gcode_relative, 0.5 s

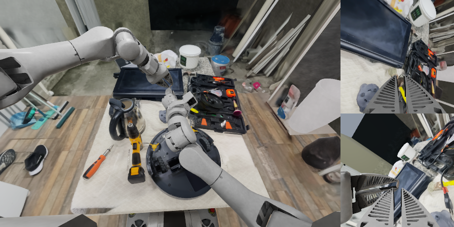R 598 13 190, 96 9 -25, -15 -58 -80, 18. L 657 20 190, 42 -43 -80, 21 -81 55, 18. Base. Head 0 50. Camera 46 25 650, 65 -1 -76, -1 -100 1

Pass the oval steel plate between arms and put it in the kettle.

T1 G91 G1 X1.7 Y-4.7 Z-1.2 A-0.1 B0.3 C-0.5 S18.8
T2 G91 G1 X-0.1 Y0.2 Z-0.4 A-0.1 B-0.2 C0.0 S11.1
